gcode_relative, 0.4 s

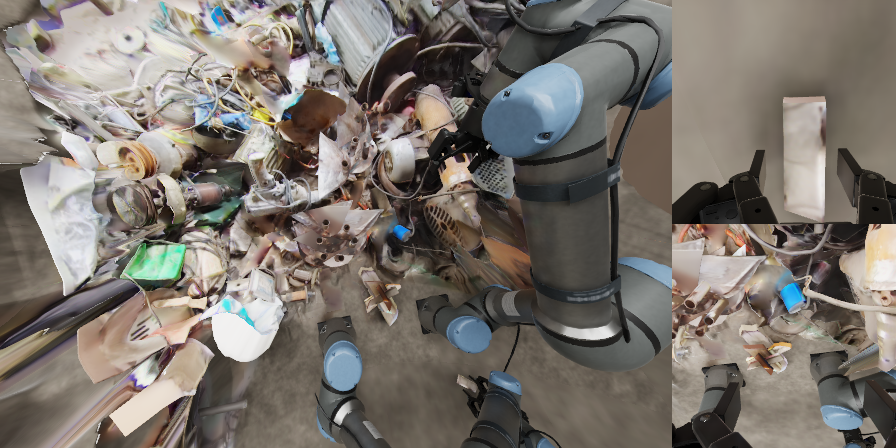R 490 -115 437, -45 6 -89, -14 -99 0, 88. L -299 -281 21, 0 0 -100, -77 63 0, 54. Camera 385 222 913, 7 -10 -99, -18 -98 9

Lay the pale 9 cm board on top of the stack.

T2 G91 G1 X0.7 Y0.0 Z-3.9 A0.0 B0.0 C0.0 S53.9
